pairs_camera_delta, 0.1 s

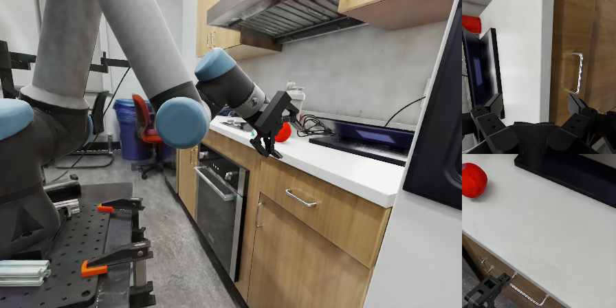R 155 -33 606, 68 51 53, -57 82 -5, 85. Camera 175, 7 -96 -26

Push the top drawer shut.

done
